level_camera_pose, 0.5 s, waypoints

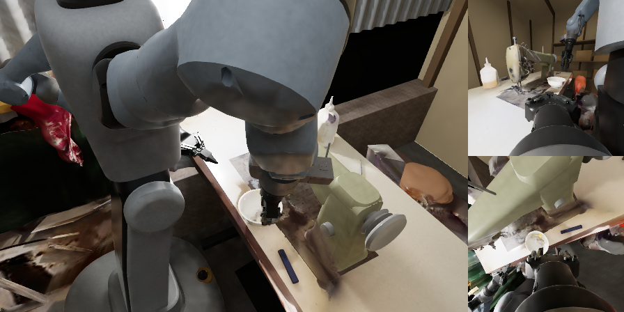R 71 648 507, -6 95 29, -2 29 -96, 39. L -54 697 740, 78 18 -60, -61 0 -79, 0. Camera 754, 0 67 74, 100 0 0
R518662377494595529498529404039 L487674435578518440439500421000

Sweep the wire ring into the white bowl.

R517662377493595529499529404041 L487674435578517440439500421000
